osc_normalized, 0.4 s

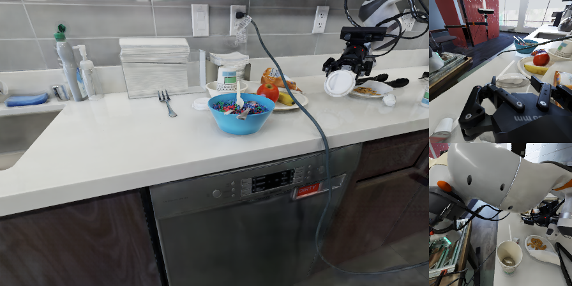R 577 -96 89, -31 89 -34, 94 33 -1, 86. Camera 197 662 248, 73 -46 -50, -54 -84 0

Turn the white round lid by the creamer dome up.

[0.000, -0.003, -0.061, 0.000, 0.000, 0.000, -0.62]
